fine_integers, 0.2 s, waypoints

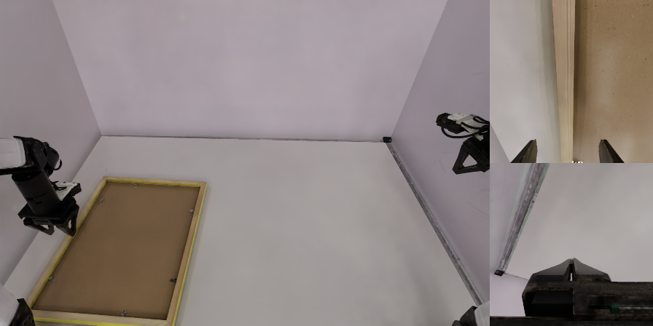R 327 -470 257, 28 17 -95, -50 87 1, 0. L 283 461 63, -4 0 -100, -6 -100 1, 53. Camera -168 3 688, 76 0 -65, 1 -100 1
32683,-47017,25680,-7272,27273,1345,0,28277,46086,6326,31357,-926,-600,5308

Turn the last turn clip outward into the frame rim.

32677,-47024,25667,-7273,27277,1352,0,33067,45519,6749,31465,-759,-192,5972
